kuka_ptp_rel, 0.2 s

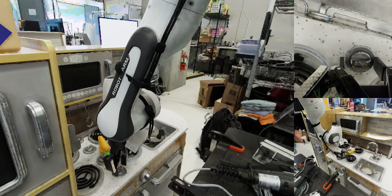R joints 13 60 -3 -101 6 161 -11, 599 95 85, 0 -1 -100, -28 96 -1, 54. Camera 231 397 542, 60 -72 -36, -76 -65 4

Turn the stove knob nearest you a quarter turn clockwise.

PTP_REL {A1 0.00, A2 0.05, A3 0.00, A4 0.08, A5 0.06, A6 -0.04, A7 -0.08}
GRIP(53.1)
